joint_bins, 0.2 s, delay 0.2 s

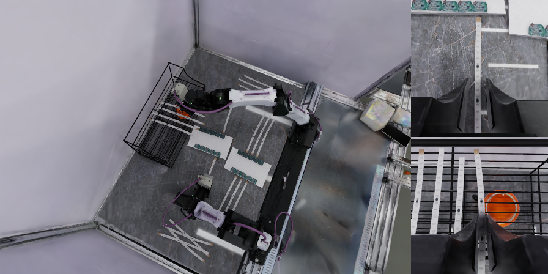R joints 25 137 132 -31 19 14, 594 -83 178, 82 2 -57, 3 -100 0, 9. L joints -1 117 63 -29 63 81, 351 164 22, 4 -89 -44, -100 -6 2, 23. Camera 305 291 1142, 12 -28 -95, -91 -42 1

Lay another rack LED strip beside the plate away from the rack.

129 121 123 129 129 128 0 124 105 115 151 121 89 76
